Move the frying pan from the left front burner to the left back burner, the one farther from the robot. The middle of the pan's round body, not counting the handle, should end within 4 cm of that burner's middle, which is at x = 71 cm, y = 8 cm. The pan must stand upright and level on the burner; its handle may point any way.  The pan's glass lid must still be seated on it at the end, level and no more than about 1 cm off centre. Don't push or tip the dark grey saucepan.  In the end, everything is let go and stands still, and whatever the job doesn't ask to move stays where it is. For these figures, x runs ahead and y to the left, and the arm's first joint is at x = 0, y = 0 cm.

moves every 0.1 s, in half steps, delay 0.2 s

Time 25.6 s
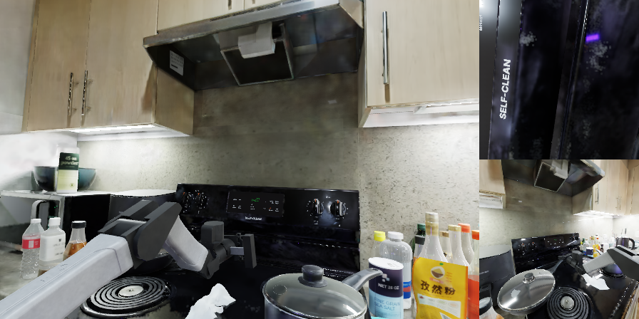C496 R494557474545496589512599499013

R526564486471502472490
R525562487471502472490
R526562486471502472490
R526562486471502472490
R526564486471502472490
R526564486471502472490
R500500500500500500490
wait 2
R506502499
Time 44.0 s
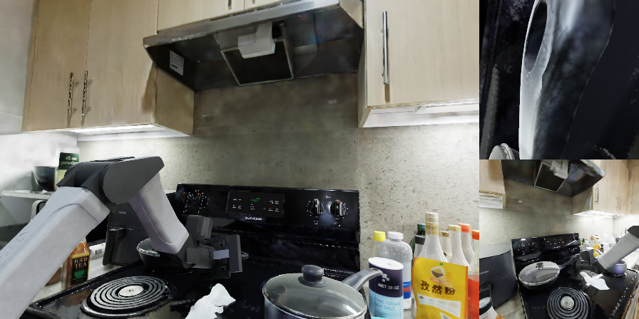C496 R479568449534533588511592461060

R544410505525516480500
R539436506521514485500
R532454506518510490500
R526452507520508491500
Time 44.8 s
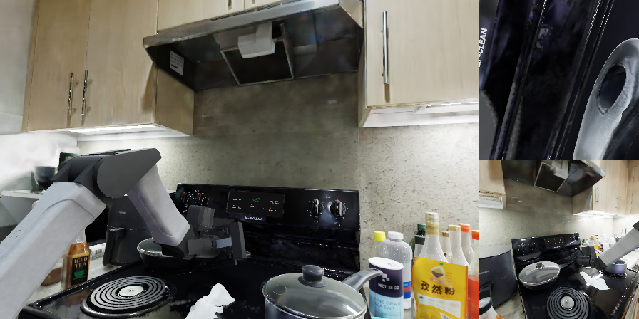C496 R484559448542526587515592465060

R501464510515500495500
R501468510513500494500
R499474509509500497500
R498484506506498499500
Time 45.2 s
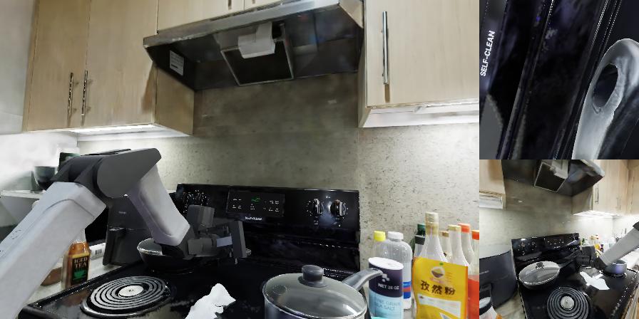C496 R485557448543523587516593467060

R497492505
R497494505
R498494503
R498494503
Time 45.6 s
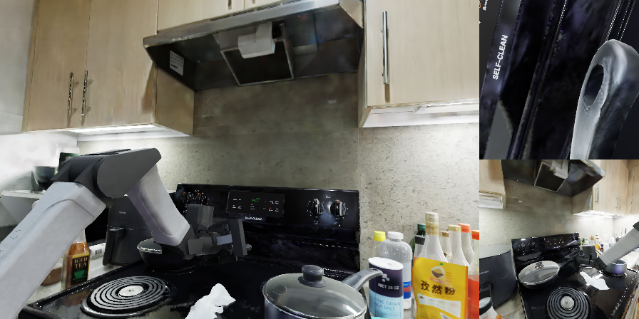C496 R485555449543520588518594470060

R498494503
R498496503
R498496503
hold
R497504501
R496506500
R497506501
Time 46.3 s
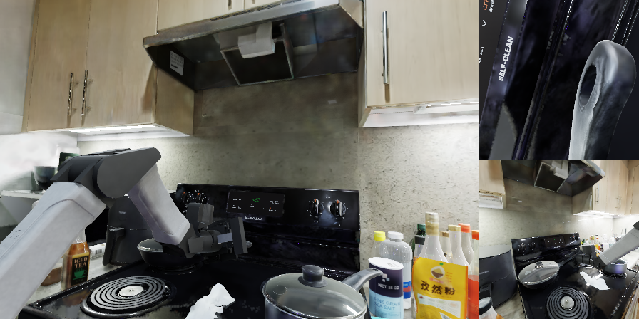C496 R485554450543519588518594471060

R498506499
R498512499
R498520499
R498530499495500504500
R498540499493500503500
R498550499492500505500
R498558499490500505500
R498562499490500505500
R497560498490500505500
R494552494490500505500
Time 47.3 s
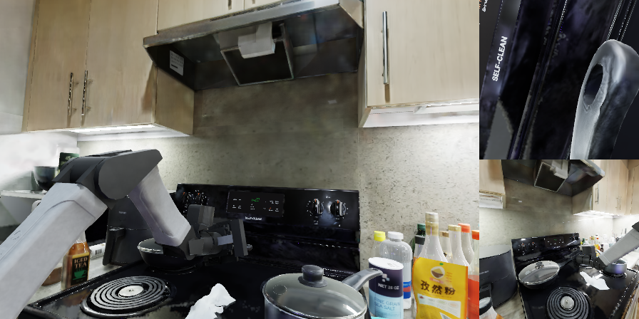C496 R486557449543521588517594469060

R492544490492500505500
R486540477490500505500
R479540465488500507500
R472536451487500506500
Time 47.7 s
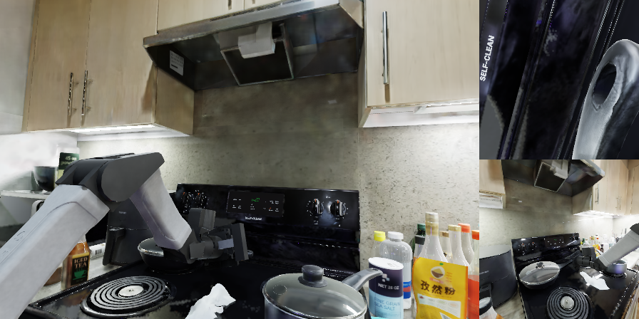C496 R486558449543522587517593468060

R469530442486500507500
R471532446483500508500
R470536447481500507500
R469552444476500508500
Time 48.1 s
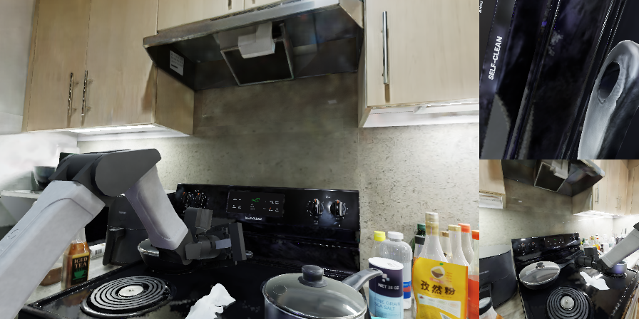C496 R485555446544519588517594471060

R467568443472500510500
R470572450472498510500
R474580459472498510500
R475586465471498512500
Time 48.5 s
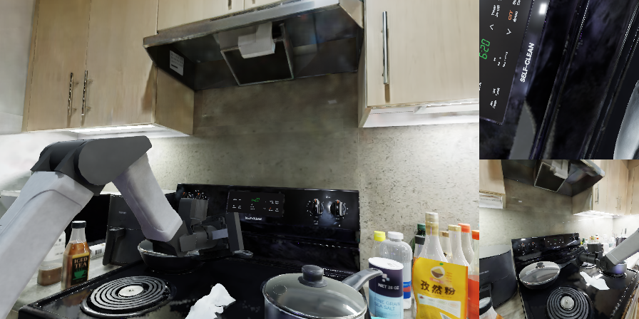C496 R483547442544514589519595476060

R478592467469498511500
R478596467468500513500
R478596467468500513500
R478596467468500513500
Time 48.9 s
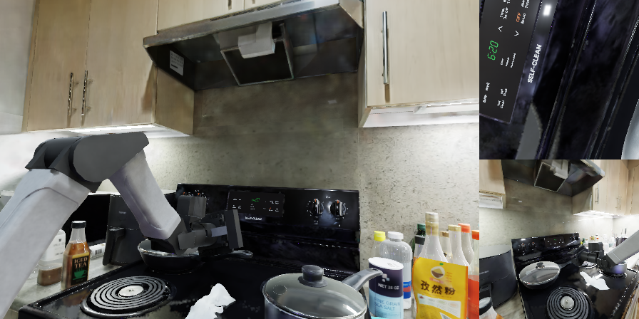C496 R483546442544513589519595477060

R480592473469498511500
R484578480475498510500
R488560485478498508500
R492546490482498505500
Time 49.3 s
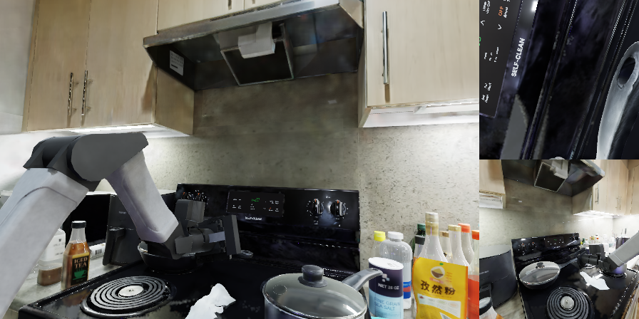C496 R481551439543518588517595472060

R495534492486500503500
R496524495491500503500
R498516496494500501500
R499508497
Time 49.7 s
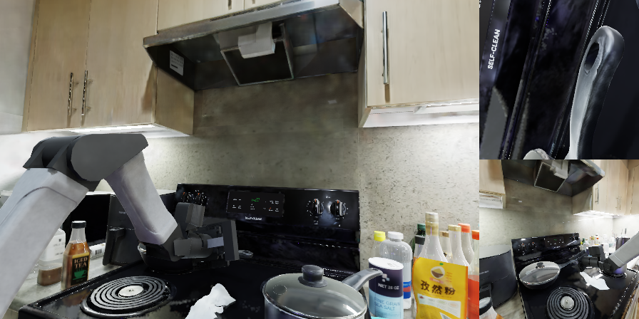C496 R480556438543525587514593466060

R500504500
R502500501
hold
hold
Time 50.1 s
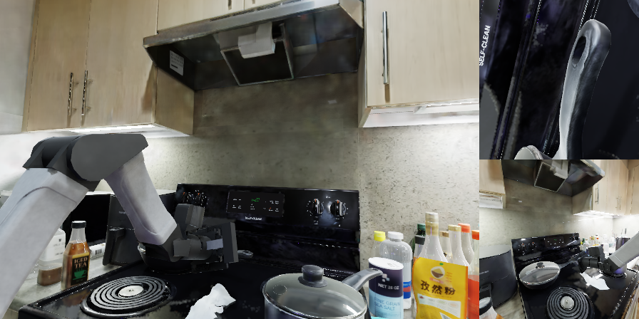C496 R479557437542527586513592464060

hold
hold
hold
hold
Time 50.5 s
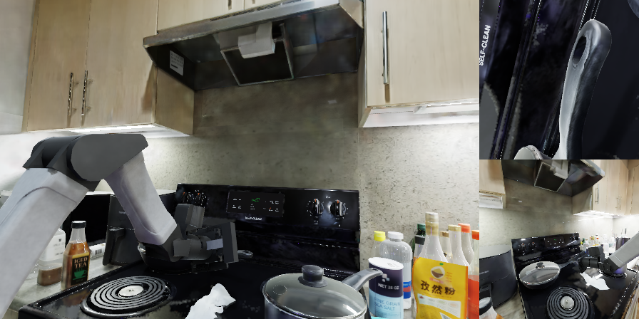C496 R479557437542527586514592464060

hold
hold
hold
hold
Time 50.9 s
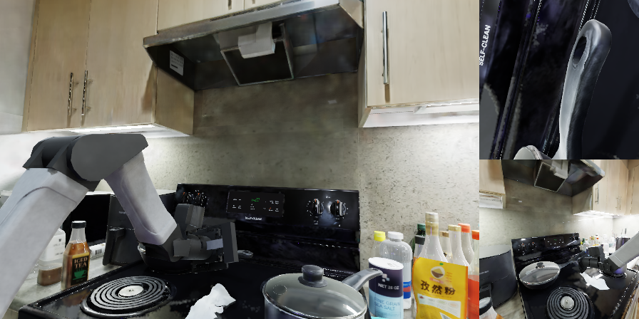C496 R479557437542527586514592464060

hold
hold
hold
hold
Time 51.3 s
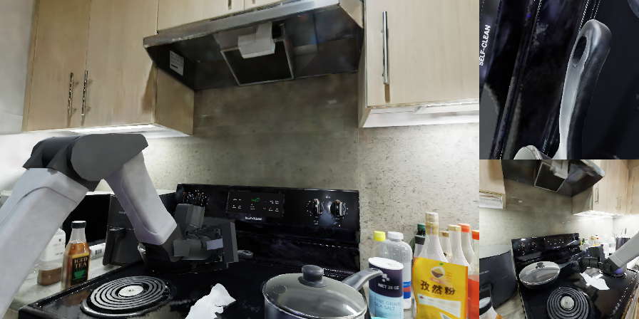C496 R479557437542527586514592464060

done
